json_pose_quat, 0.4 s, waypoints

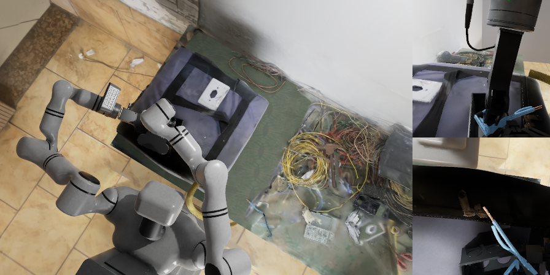R 321 178 407, 13 19 -97, -9 98 18, 3. L 288 190 417, 15 -88 -45, -98 -18 0, 1. Camera 124 -112 1520, 19 11 -98, 46 -89 -1
{"right": {"position": [0.321, 0.178, 0.407], "rotation": [0.070, -0.037, 0.993, 0.092], "gripper": 0.003}, "left": {"position": [0.288, 0.190, 0.417], "rotation": [0.338, 0.654, -0.546, 0.400], "gripper": 0.001}}

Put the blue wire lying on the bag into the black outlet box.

{"right": {"position": [0.323, 0.174, 0.404], "rotation": [0.030, 0.374, 0.920, 0.112], "gripper": 0.000}, "left": {"position": [0.287, 0.189, 0.416], "rotation": [0.340, 0.653, -0.547, 0.399], "gripper": 0.000}}
